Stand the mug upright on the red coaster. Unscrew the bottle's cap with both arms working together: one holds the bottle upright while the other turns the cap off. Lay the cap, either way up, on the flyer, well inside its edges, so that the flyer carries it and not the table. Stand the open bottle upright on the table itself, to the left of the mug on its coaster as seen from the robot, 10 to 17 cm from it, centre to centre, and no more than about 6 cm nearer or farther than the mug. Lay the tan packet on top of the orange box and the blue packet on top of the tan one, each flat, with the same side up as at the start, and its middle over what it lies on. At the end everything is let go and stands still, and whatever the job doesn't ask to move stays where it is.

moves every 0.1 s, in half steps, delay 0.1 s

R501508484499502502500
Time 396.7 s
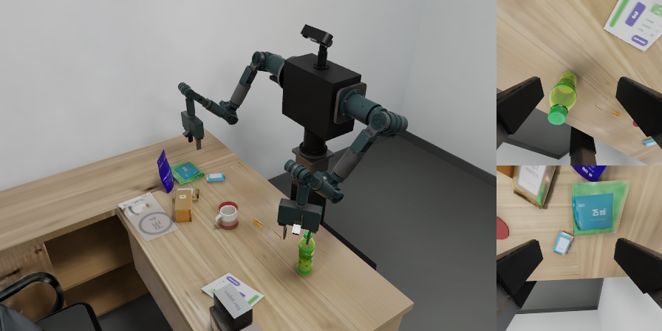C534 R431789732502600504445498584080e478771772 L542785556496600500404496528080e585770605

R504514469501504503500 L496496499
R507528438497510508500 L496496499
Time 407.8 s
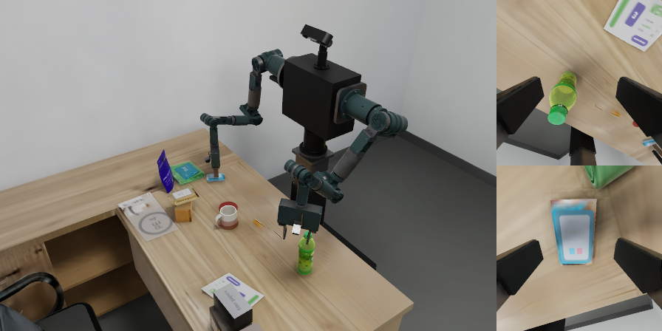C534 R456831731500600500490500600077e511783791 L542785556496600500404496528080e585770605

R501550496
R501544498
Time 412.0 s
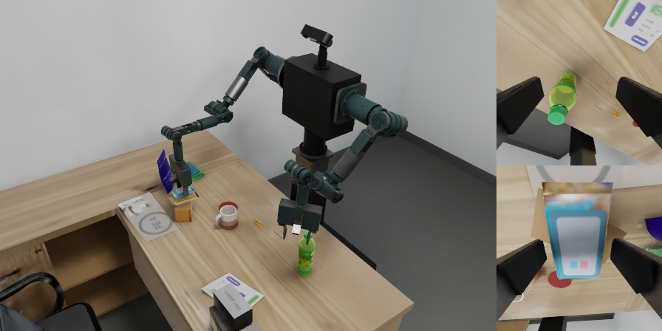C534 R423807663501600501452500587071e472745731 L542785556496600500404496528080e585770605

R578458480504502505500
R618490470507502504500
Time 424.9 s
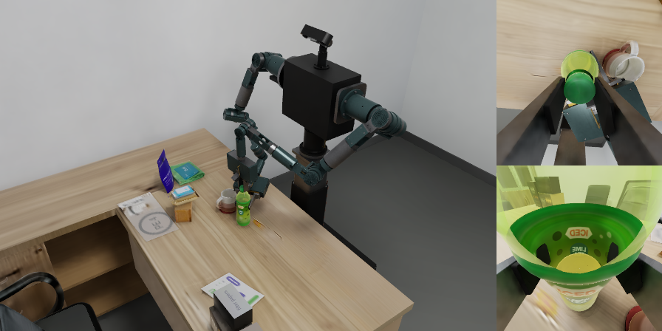C534 R491814640465534413407500537059e492777785 L492791643504600504429500571029e562752610

L500492500500416500490e503502492
L501490498500420500490
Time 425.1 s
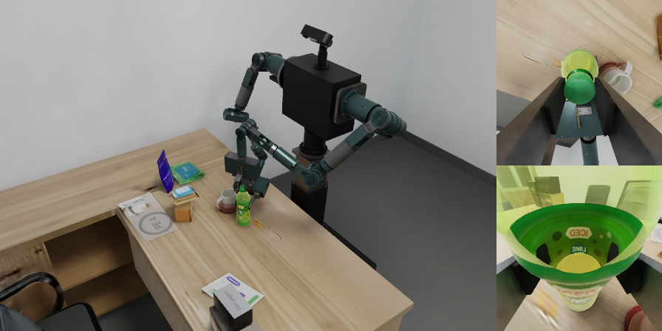C534 R491814640465534413407500537059e492777785 L492790643503600505409500542029e562753610

L502488501500434500490
L501488503500444500490e497496493
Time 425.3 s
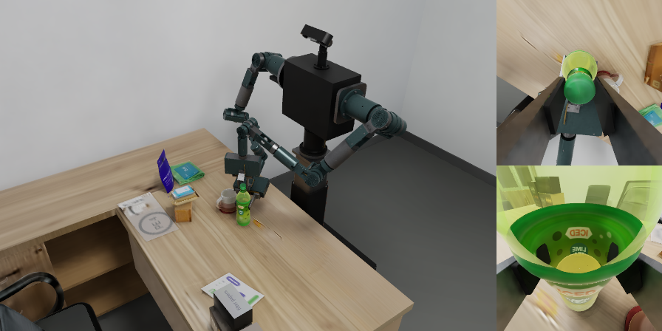C534 R491814640465534413407500537059e492777785 L493789643501600505401500515029e563753611

L500492500500470500490e496494488
L499498497
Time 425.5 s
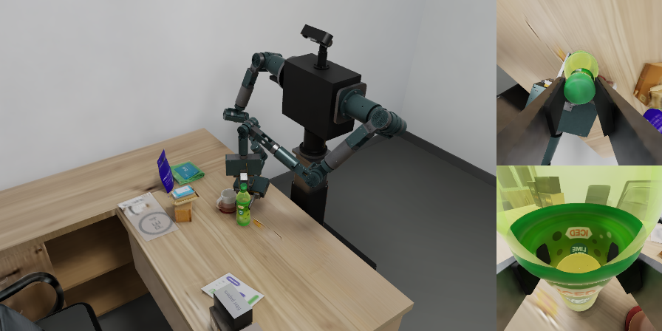C534 R491814640465534413407500537059e492777785 L493788643501600505400501496029e563754610

hold
hold
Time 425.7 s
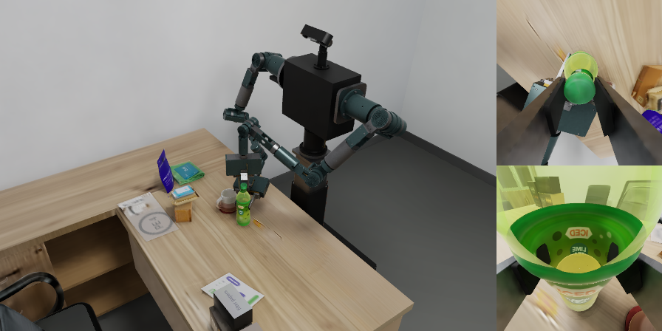C534 R491814640465534413407500537059e492777785 L493788643500600505400501494029e563753610

R500500500500500500521 L498486492
R500500500500500500521 L498474484500504500490
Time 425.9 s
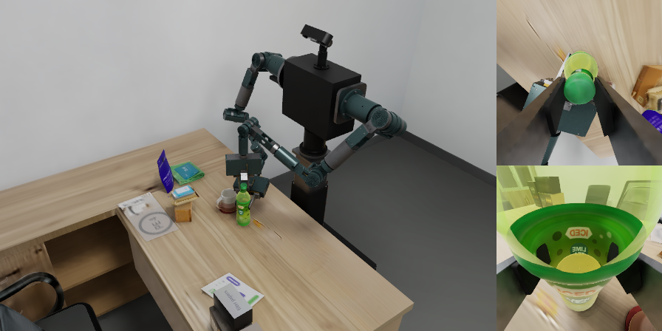C534 R491814640465534413407500537065e492777785 L493788643500600505400501494029e563753610

R500500500500500500508 L495486449497512501490e495480439
L492502413496516502490e506480411
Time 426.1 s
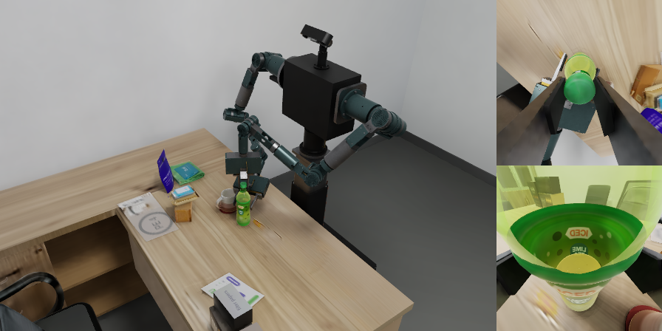C534 R491814640465534413407500537079e492777785 L493785640500600505400501498029e562752607

R503496509 L491520379492522504490
R507492522 L491534372492530504490
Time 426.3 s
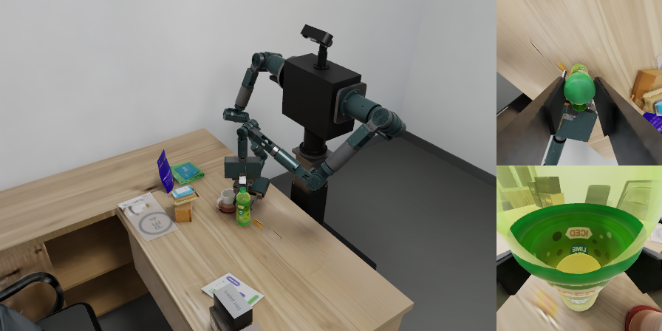C534 R491814640465534413407501537079e492777786 L492786630500600503400500505029e563750597

R516484544 L493542369491534503490
R526478563 L494542371491536503490
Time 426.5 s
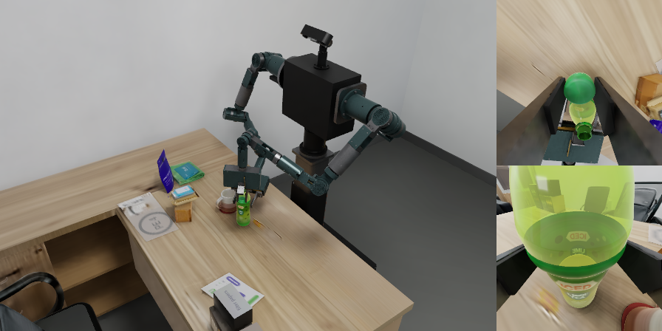C534 R492812643465534413407501537079e492776788 L491790617498600501402498518029e566749589

R533472581 L494546374491538503490
R538468592 L493548376491538503490
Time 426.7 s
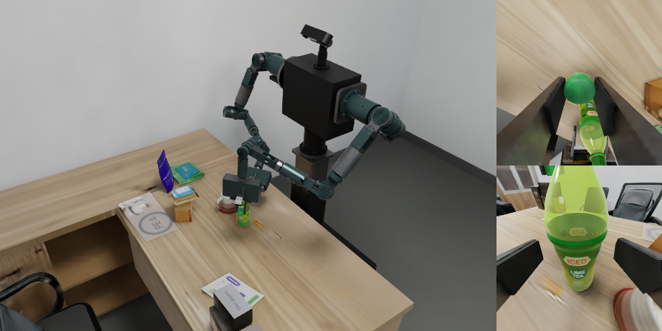C534 R495809650465534413407501537079e492776795 L490795603496600498406497533029e570748581

R529476572 L495552377491538503490
R520486549 L496554380489540505490e538504460
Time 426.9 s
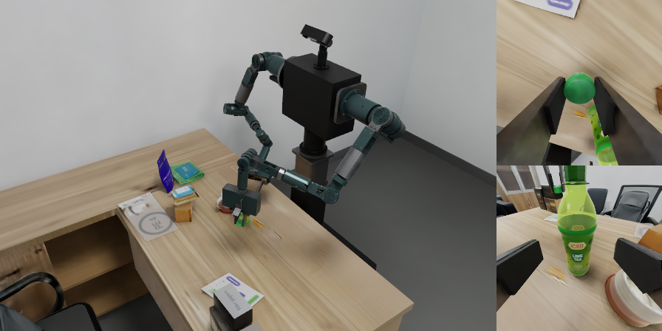C534 R499805659465534413407501537079e492774802 L488800591494600496412497547029e574747574

R509494523 L495556384489540505490e537508469
R503500507 L496562387492538504490
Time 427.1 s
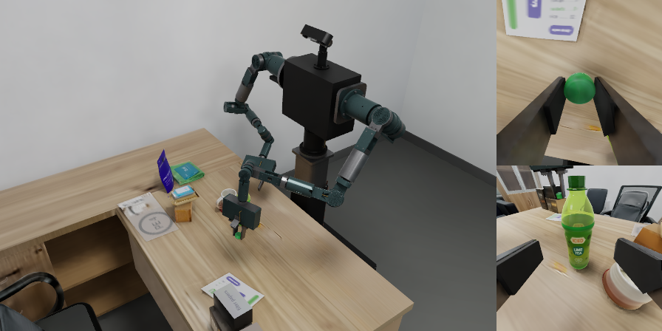C534 R500804663465534412407501537079e492773806 L487805578491599493420497560029e577747569

L498566384492536502490
Re484496492 L498568384492536502490
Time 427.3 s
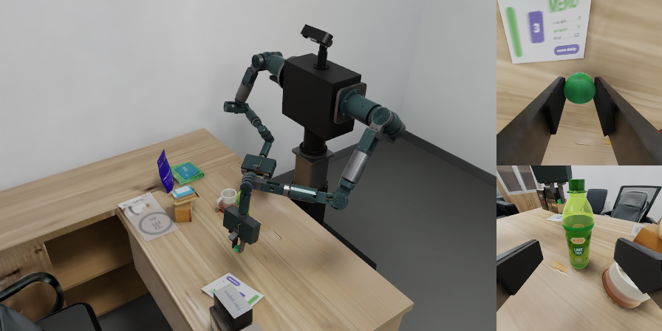C534 R501803663465533412407501537079e492773806 L486813566488599492430498572029e580747566

Re481494492 L497576392492532504490
L499582396493526503490
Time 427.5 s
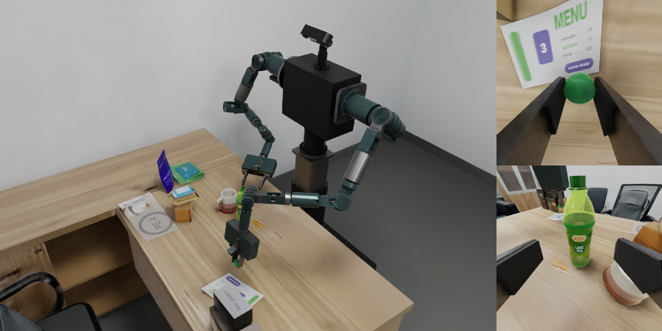C534 R501804664466534412407502537079e491773806 L485820554485598491441499581029e582746564

L500576431496520499490
L500570457497512501490e484508521
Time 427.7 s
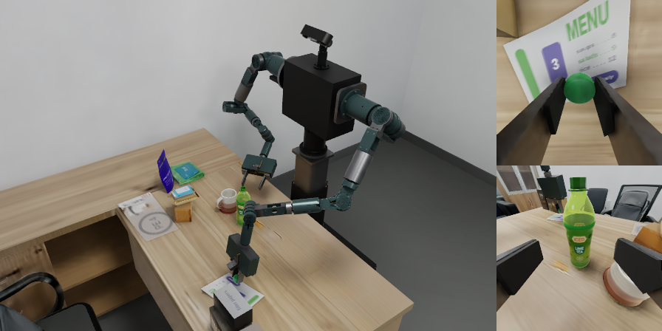C534 R501804664466534412407501537079e491773805 L486830543484598490448501586029e582745563

L499552483497506501490e487512523
Re481494490 L500534500
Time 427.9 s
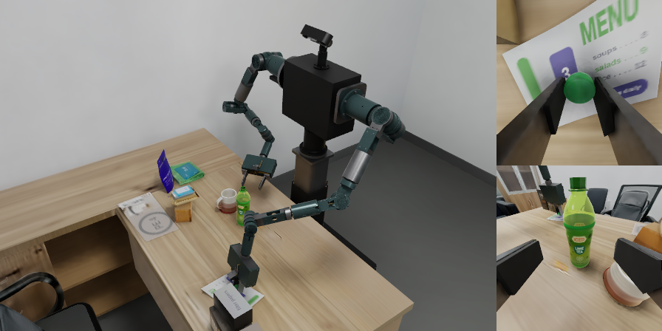C534 R501804664466534412407501537079e490773805 L486835539483598490452501588029e581745565

Re482494491 L501516503
L501504503
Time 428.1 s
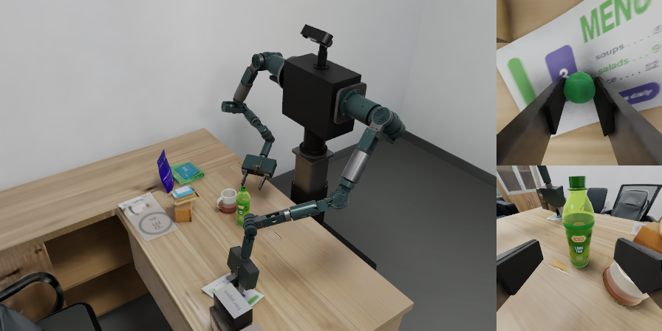C534 R501804664465534412407501537079e489772805 L486838539483598489451501587029e580746566

hold
hold
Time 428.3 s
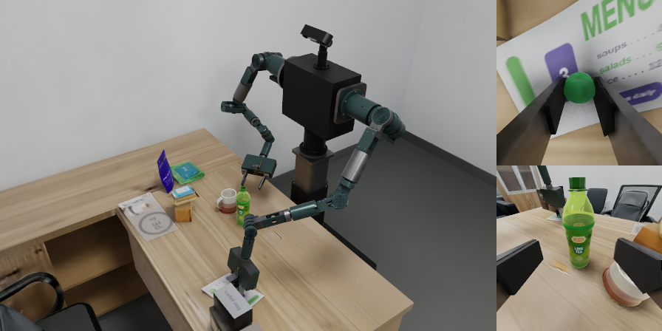C534 R501804664465534412407501537079e489772804 L486839539483598489451501587029e580746566

hold
L500500500500500500528
L500500500500500500528
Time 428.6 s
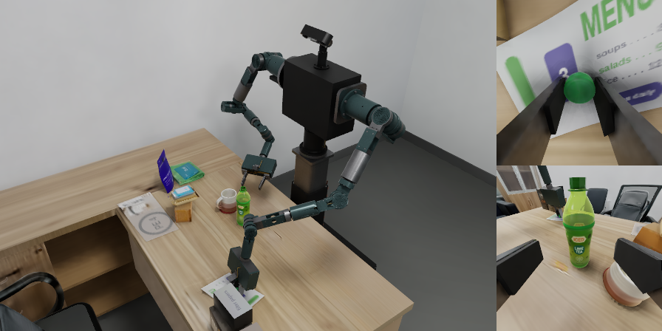C534 R501804664466534412407501537079e489772804 L486839539483598489451501587033e580746566

L500486500500500500519
L500472500
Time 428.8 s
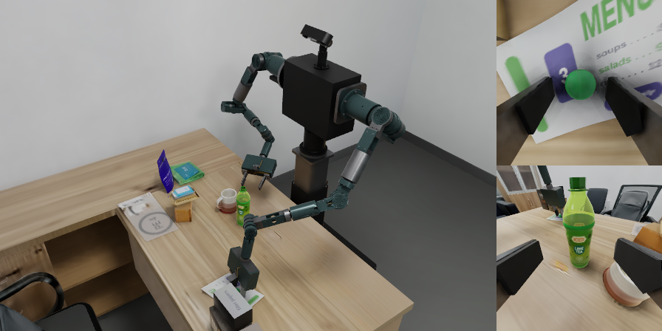C534 R501804664466534412407501537079e488772804 L486838540483598489452501588056e580746566

L513444506
L526422512
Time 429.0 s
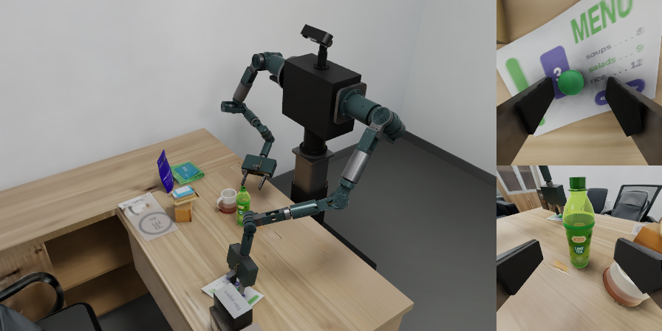C534 R501804664466534412407501537079e488772804 L485834542483598490452501588056e581746565

L543418519
L556420527
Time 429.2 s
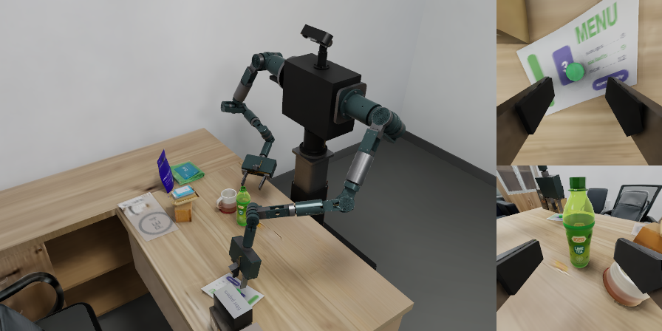C534 R501804664466534412407501537079e488772804 L489825543483598489452501588056e587747561

L546442521
L530462513e530512491
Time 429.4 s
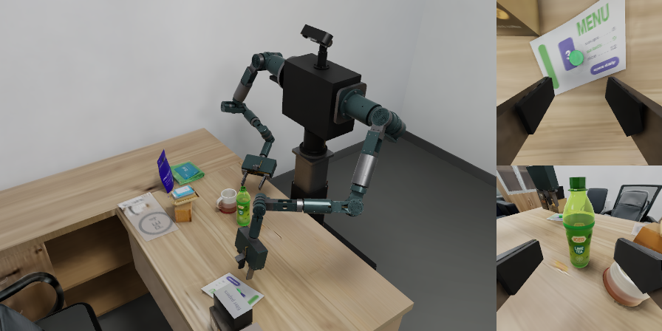C534 R501804664466534412407501537079e488772804 L494817546482598489452501588056e593748557

L514482507e513510502
L503496502
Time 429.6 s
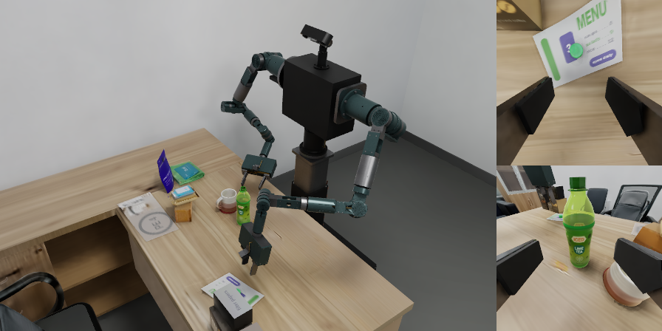C534 R501804664466534412407501537079e488772804 L497814548483598490453501588056e595748557

hold
hold
